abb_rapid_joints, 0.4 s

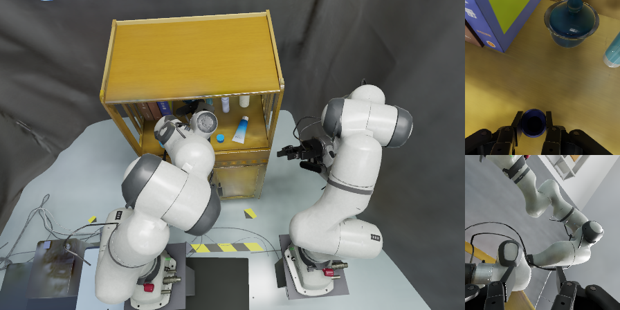R joints -14 39 -13 -124 52 51 53, 325 -234 139, -34 87 36, -58 -50 65, 53. L joints 88 -32 -115 -140 1 173 -61, 551 120 30, 51 22 -83, 40 -91 0, 31. Camera -138 -15 1081, 46 -2 -89, -8 -100 -2
T_ROB_R: MoveAbsJ [-14.1,38.5,-12.5,-123.9,51.9,51.3,53.4], vmax, fine, tool0;
T_ROB_R: g_MoveTo 53.2;
T_ROB_L: MoveAbsJ [88.2,-32.0,-115.1,-139.9,0.5,172.9,-61.1], vmax, fine, tool0;
T_ROB_L: g_MoveTo 30.6;

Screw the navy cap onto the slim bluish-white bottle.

T_ROB_R: MoveAbsJ [-11.6,39.8,-10.9,-125.4,54.6,54.2,52.4], vmax, fine, tool0;
T_ROB_R: g_MoveTo 53.3;
T_ROB_L: MoveAbsJ [80.6,-29.0,-108.2,-145.0,-1.9,180.1,-63.9], vmax, fine, tool0;
T_ROB_L: g_MoveTo 0.0;
